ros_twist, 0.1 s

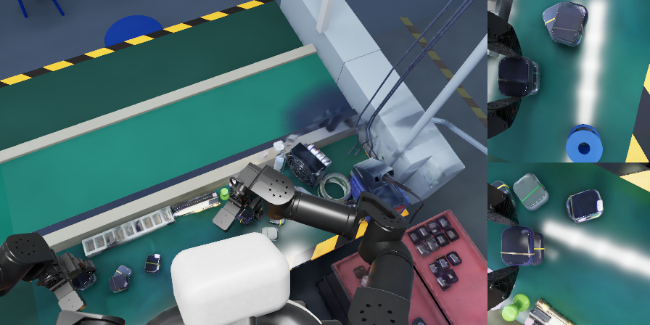R 397 -52 53, 1 -1 -100, 63 78 0, 56. L 218 440 52, -1 0 -100, -56 83 1, 53. Camera 25 -20 1227, 42 -2 -91, -5 -100 0

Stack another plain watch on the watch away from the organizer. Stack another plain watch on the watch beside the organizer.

right_twist: {linear: {x: -0.003, y: 0.005, z: -0.045}, angular: {x: 0.03, y: 0.05, z: -0.02}}
right_gripper: {position: 0.040}
left_twist: {linear: {x: 0.000, y: -0.002, z: -0.038}, angular: {x: 0.00, y: -0.02, z: 0.00}}
left_gripper: {position: 0.040}
